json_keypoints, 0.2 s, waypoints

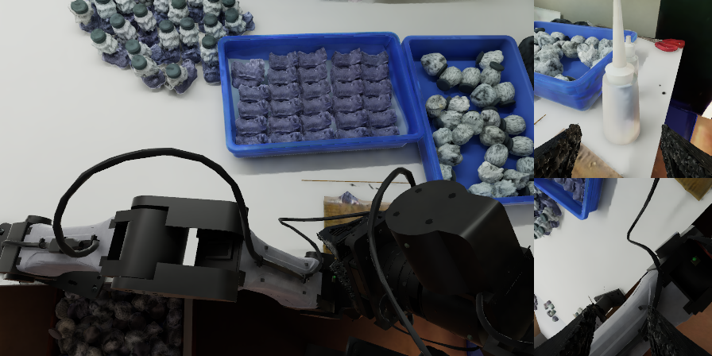R 110 -94 256, 24 49 -84, -58 -62 -53, 42. L 208 -291 72, 68 -69 -24, -72 -70 -2, 65. Camera -3 -3 700, 36 2 -93, 30 -95 9
{"right": {"points": [81.1, -152.7, 356.0, 127.7, -74.4, 272.0, 91.4, -112.6, 239.2]}, "left": {"points": [126.6, -207.7, 101.9, 177.5, -320.5, 71.7, 238.6, -261.2, 73.2]}}

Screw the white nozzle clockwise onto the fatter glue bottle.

{"right": {"points": [80.8, -151.7, 356.2, 127.9, -73.6, 272.2, 91.3, -111.9, 239.2]}, "left": {"points": [127.6, -208.3, 106.3, 178.3, -321.7, 77.9, 239.9, -262.1, 79.5]}}
